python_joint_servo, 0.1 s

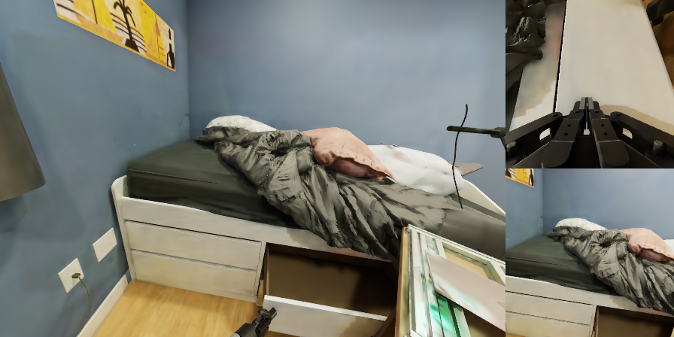R joints -203 -57 128 -223 -160 108, 407 -275 443, -8 -98 -15, -12 16 -98, 1. Camera 270 93 1141, 61 -71 -35, -73 -67 11
arm.servo_j([-3.534, -0.995, 2.229, -3.899, -2.796, 1.887])
arm.gripper.move(0.001)

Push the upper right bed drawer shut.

arm.servo_j([-3.564, -0.967, 2.169, -3.901, -2.769, 1.850])
arm.gripper.move(0.000)
